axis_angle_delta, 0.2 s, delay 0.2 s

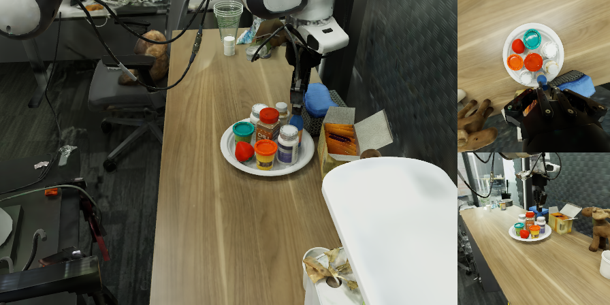R 739 15 115, 0 0 -100, 48 88 0, 15. Camera 428 -697 635, 16 74 -65, 98 -22 -1

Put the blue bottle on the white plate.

position: -0.8 0.0 -0.6; rotation: 0.69 0.54 0.48 0.3; gripper: 0.0
